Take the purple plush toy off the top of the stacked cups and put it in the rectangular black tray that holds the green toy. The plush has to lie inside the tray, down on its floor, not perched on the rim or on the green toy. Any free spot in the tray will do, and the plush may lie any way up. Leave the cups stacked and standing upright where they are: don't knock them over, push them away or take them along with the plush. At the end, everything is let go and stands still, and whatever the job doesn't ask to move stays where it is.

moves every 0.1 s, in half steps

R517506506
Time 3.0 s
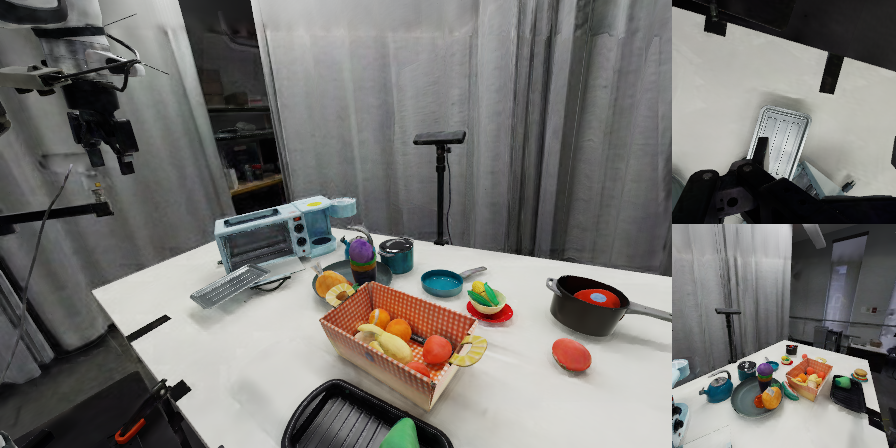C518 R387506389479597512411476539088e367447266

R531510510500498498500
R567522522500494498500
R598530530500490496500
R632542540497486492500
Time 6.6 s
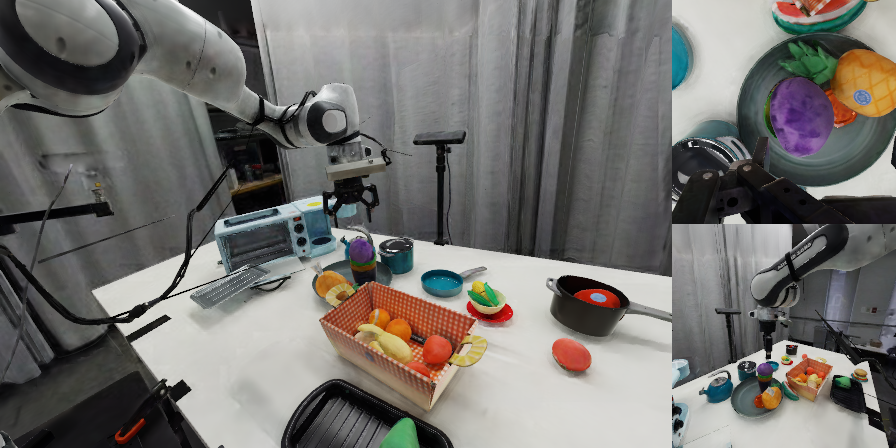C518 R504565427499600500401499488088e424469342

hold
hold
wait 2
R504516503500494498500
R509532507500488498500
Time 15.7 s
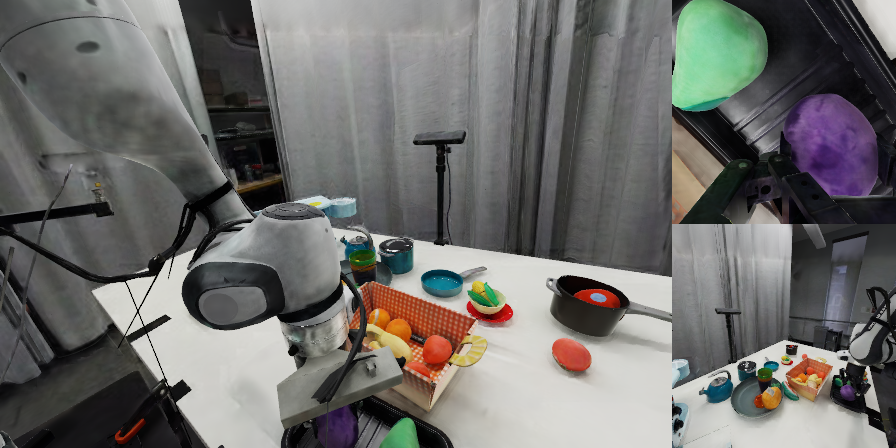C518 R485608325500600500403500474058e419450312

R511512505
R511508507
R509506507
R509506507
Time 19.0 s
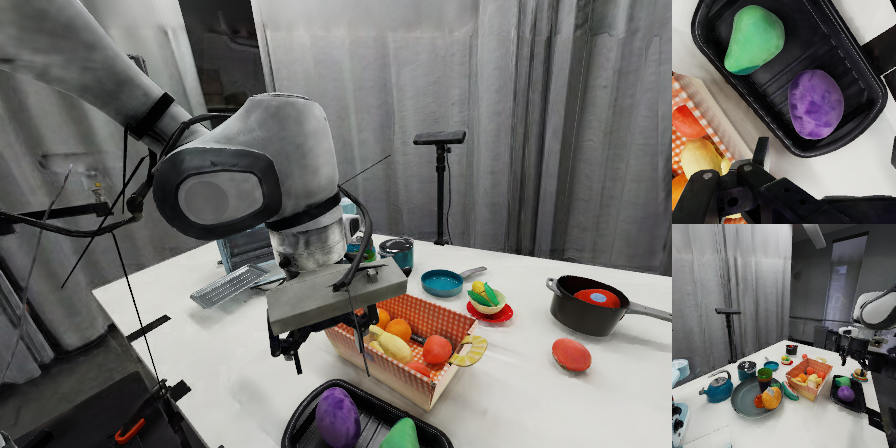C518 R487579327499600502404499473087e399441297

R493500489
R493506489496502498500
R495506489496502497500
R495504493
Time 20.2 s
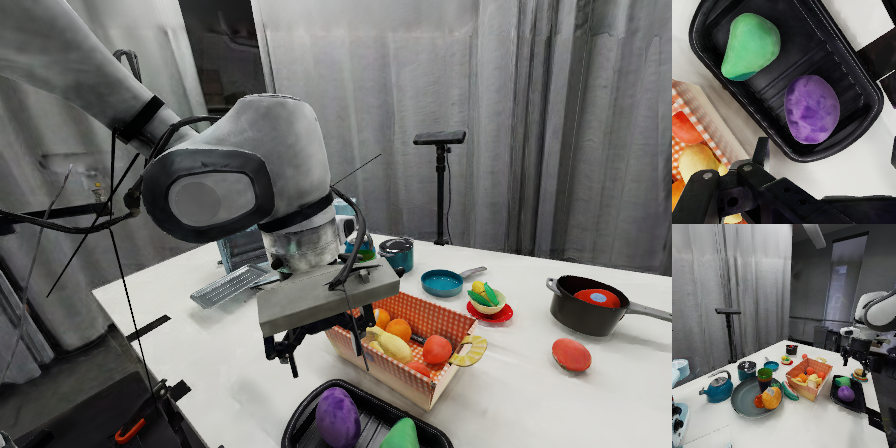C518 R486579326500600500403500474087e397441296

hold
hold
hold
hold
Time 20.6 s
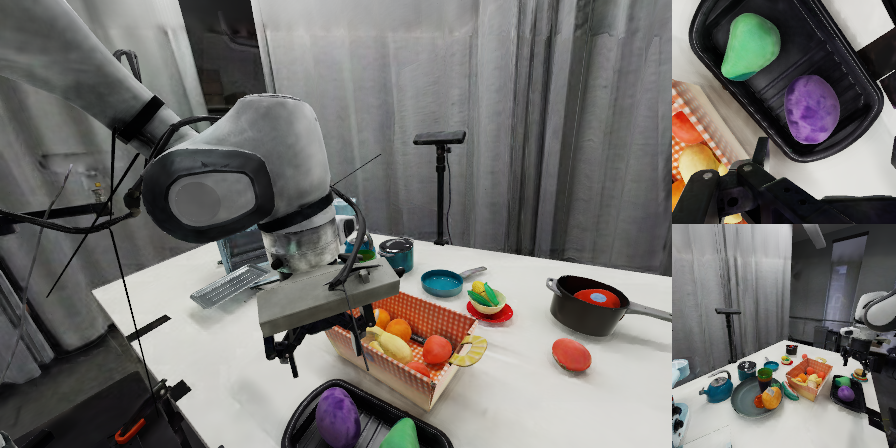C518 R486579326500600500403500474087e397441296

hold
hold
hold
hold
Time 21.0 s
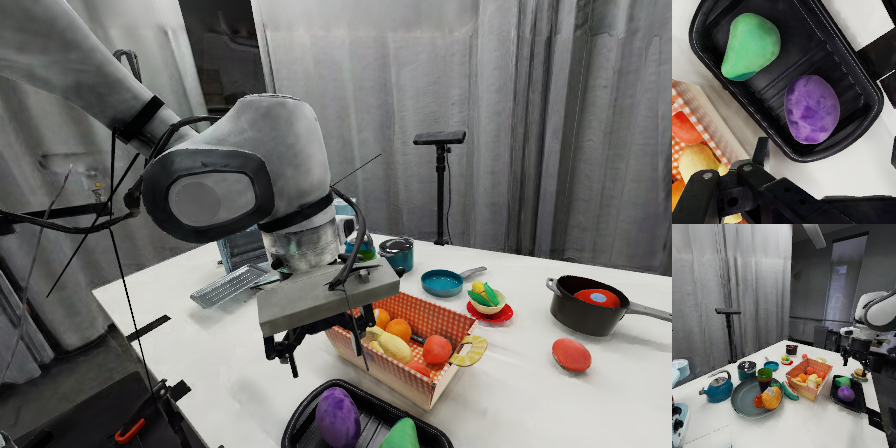C518 R486579326500600500403500474087e397441296

hold
hold
hold
hold
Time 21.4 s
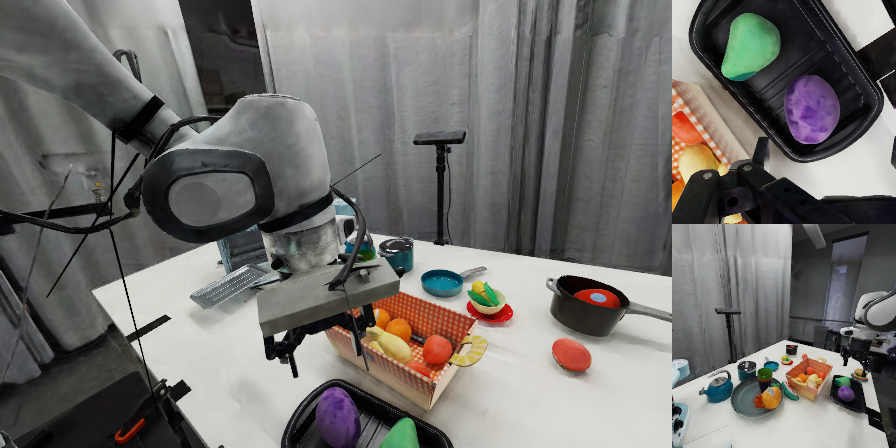C518 R486579326500600500403500474087e397441296

done
